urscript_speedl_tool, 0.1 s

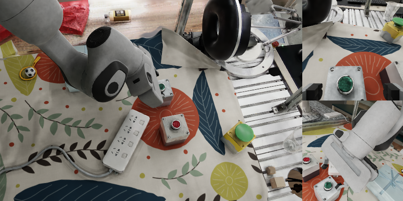R 83 703 420, 60 80 4, 19 -10 -98, 77. Camera 822, 8 89 46, 100 -8 0

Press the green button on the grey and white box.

speedl(in_tool([0.056, 0.083, -0.022, -0.80, -0.43, -0.11]), a=5)
rq_move(0)
